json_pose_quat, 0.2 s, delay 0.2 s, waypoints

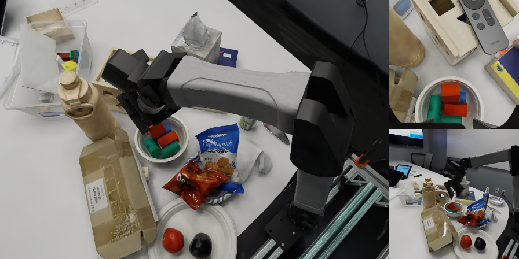R 394 144 140, 45 -6 -89, -3 -100 5, 60. Camera 102 268 701, 34 -29 -89, -64 -77 0
{"arm": {"position": [0.394, 0.144, 0.140], "rotation": [0.030, 0.972, -0.011, 0.233], "gripper": 0.060}}

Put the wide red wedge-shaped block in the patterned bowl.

{"arm": {"position": [0.400, 0.144, 0.139], "rotation": [0.024, 0.965, -0.014, 0.262]}}
